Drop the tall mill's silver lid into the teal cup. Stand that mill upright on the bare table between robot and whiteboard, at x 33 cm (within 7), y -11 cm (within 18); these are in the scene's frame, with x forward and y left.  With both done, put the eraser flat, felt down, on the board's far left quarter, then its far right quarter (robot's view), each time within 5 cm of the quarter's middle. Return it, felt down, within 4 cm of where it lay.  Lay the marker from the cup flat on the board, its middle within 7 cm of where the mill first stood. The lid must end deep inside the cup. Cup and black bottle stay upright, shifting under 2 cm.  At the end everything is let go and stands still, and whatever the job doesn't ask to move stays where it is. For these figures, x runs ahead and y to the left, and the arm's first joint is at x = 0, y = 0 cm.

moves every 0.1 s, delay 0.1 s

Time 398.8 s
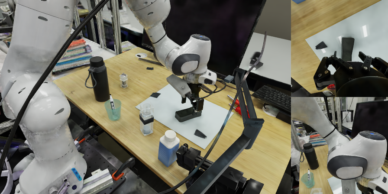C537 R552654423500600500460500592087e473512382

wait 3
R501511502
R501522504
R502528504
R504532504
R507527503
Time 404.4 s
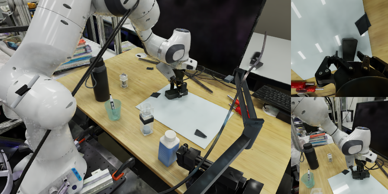C537 R542662466500600500460500592078e472527401

hold
hold
hold
hold
R501500500500500500460
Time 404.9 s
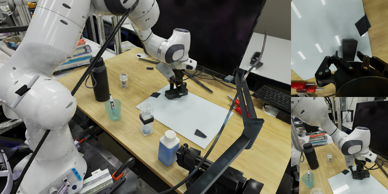C537 R542662466500600500460500592078e472527400

R501500500500500500460
R501500500500500500460
R501500500500500500460
R501500500500500500460
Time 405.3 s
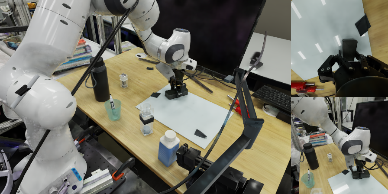C537 R542662466500600500460500592052e472527400

R501500500500500500460
R500501500500500501460
R500501501500500501460
hold
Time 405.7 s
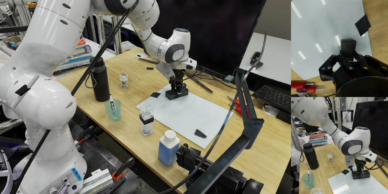C537 R542662466500600500460500592048e472526400

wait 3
R501488500
R502474499
R517466485
R532462470
R548471454
R557482445
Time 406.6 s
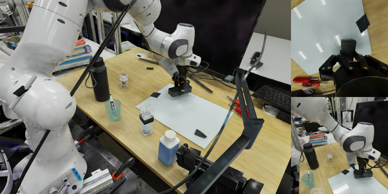C537 R548654462500600500461500592048e472524397

R561493442
R561499444
R558505451
R556510457
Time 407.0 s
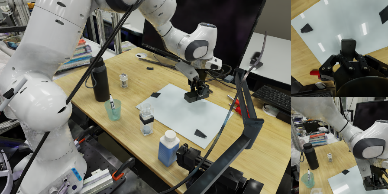C537 R566650443500600499462501592048e479523390

R541523473
R528534486
R515535499
R508531507
